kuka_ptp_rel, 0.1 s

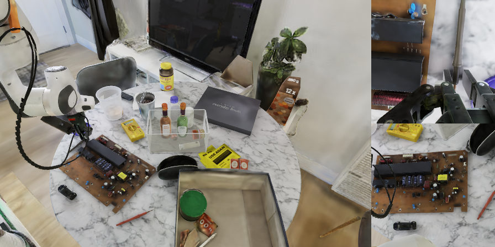R joints 30 36 2 -130 -10 167 34, 421 284 15, -1 -1 -100, -12 99 -1, 22. Camera 133 -471 745, 60 42 -68, 59 -80 3

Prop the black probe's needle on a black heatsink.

PTP_REL {A1 -0.01, A2 0.01, A3 -0.02, A4 -0.03, A5 0.02, A6 0.05, A7 -0.04}
GRIP(22.0)
